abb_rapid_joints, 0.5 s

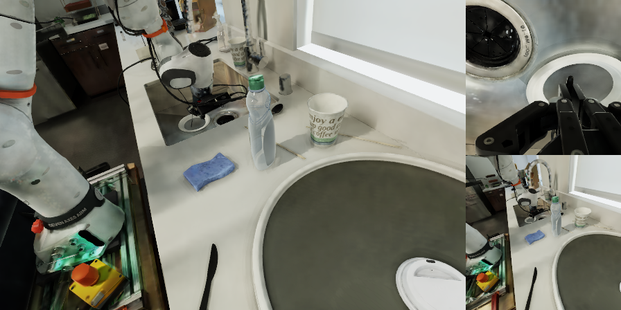R joints 19 35 20 -124 45 163 -109, 428 389 -112, -9 42 -90, -99 -17 2, 9. Camera 283 -482 415, 20 71 -67, 89 -41 -18
MoveAbsJ [18.5,34.7,20.2,-124.3,45.2,163.4,-108.8], vmax, fine, tool0;
g_MoveTo 8.8;

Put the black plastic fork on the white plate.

MoveAbsJ [19.4,38.5,19.7,-122.8,44.6,166.7,-109.3], vmax, fine, tool0;
g_MoveTo 0.3;
